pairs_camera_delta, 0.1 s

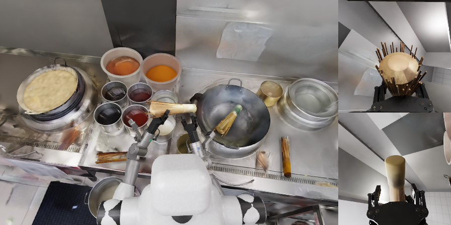R 93 19 1063, -29 -95 11, -49 25 84, 71. L -23 -18 1015, 52 -83 -22, 44 47 -76, 57. Camera 1293, 1 -54 -84

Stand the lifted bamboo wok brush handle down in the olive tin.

R: position x=+8 y=+26 z=-1 rotation rx=-0.4 ry=+0.3 rz=-0.3 grip=+1 | L: position x=-5 y=-16 z=+1 rotation rx=+0.3 ry=-0.2 rz=+0.0 grip=-41
